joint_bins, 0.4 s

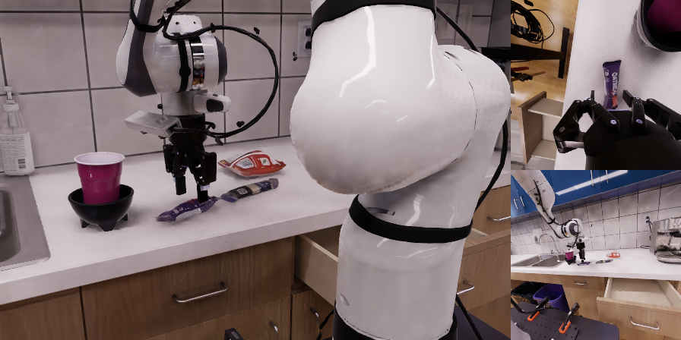R joints 18 23 -18 -121 9 141 65, 573 2 232, -3 -2 -100, 95 31 -3, 67. Camera -309 310 568, 85 -44 -29, -46 -89 0

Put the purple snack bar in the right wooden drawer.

127 133 129 129 131 132 124 198
